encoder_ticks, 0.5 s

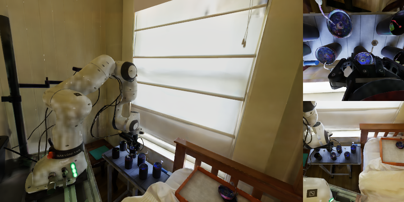R joints 22 49 -1 -128 -13 177 21, 436 193 -94, 0 0 -100, -25 97 0, 62. Camera -13 -613 556, 59 78 -22, 81 -58 7
2296,2601,2037,586,1896,4065,2289,62

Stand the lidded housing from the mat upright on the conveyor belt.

2296,2599,2037,582,1896,4065,2289,28
